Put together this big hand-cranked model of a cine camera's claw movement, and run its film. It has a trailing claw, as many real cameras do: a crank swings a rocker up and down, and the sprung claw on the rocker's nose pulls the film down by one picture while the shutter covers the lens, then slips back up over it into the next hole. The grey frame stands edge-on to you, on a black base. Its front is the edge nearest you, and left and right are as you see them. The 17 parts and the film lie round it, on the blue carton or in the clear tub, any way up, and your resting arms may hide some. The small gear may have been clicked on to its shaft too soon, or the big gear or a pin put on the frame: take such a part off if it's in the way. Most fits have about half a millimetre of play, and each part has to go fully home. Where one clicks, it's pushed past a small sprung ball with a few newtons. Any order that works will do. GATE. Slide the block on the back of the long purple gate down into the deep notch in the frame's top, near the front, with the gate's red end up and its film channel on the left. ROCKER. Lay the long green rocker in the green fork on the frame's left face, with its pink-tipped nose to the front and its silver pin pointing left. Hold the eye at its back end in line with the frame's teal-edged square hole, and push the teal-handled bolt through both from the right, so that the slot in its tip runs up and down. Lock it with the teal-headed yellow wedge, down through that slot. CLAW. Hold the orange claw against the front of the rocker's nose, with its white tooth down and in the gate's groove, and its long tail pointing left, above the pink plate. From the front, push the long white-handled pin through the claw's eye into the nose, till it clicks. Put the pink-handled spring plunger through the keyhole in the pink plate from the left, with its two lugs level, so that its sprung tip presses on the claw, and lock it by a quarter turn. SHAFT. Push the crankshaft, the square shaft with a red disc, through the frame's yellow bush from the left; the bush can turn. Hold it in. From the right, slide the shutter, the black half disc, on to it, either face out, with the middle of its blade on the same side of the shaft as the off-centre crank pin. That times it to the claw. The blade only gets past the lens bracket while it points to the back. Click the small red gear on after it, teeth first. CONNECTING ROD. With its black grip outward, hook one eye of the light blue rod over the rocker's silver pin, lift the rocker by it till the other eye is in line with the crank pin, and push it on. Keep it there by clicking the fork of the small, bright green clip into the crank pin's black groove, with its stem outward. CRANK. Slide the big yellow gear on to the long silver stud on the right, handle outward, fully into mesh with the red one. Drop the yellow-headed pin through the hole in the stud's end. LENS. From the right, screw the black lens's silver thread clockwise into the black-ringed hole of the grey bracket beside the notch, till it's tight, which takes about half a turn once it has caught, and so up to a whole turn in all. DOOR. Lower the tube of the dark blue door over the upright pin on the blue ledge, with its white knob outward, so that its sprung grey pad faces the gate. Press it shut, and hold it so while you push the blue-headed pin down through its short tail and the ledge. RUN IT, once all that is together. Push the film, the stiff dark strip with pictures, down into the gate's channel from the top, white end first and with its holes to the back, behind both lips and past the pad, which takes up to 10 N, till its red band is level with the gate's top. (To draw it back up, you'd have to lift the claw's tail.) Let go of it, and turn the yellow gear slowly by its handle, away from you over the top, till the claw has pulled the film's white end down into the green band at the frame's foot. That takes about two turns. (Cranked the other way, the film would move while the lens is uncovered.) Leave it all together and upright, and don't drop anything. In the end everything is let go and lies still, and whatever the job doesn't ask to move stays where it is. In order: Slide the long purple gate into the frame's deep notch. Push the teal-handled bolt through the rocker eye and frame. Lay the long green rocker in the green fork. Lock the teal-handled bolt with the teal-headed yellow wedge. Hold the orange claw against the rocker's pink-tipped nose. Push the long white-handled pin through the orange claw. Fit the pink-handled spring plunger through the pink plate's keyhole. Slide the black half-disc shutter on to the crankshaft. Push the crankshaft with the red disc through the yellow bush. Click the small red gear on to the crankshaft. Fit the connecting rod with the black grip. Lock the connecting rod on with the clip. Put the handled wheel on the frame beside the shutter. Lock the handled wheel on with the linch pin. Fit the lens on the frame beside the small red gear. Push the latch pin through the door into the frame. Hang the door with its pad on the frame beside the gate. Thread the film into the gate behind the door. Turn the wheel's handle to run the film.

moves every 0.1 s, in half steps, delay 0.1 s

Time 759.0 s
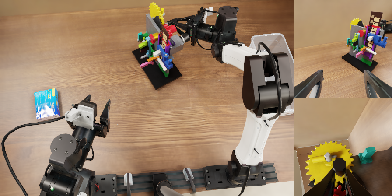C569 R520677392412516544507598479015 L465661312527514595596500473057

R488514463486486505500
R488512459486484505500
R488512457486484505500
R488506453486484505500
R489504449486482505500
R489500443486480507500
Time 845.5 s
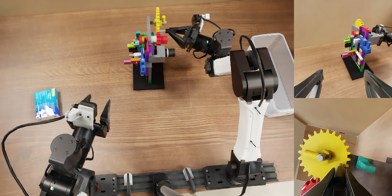C569 R518681386407492536500598522015 L465661312527514595596500473057

R494478462508478494500
R494478464508478496500
R494478464508478496500
R494482468506480496500
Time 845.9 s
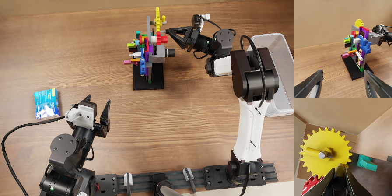C569 R518680385406492534500597522015 L465661312527514595596500473057

R493484474506484496500
R493490480504488498500
R493496486502490498500
R495498490502494498500
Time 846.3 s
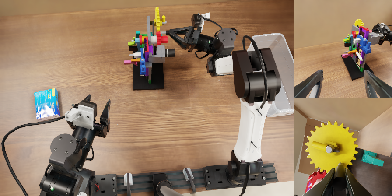C569 R518679382405492529499597524015 L465661312527514595596500473057

R494498492
R494498494
R494500496
R496500496
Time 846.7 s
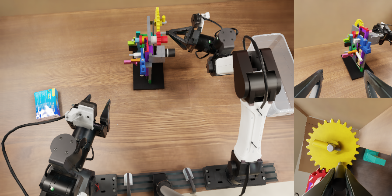C569 R518678382404492528499597525015 L465661312527514595596500473057

R496500496
R496500496
R497512516496508502500
R500524536492520504500
R500524536492520504531
R500522534494520504531
R504520534494520504516
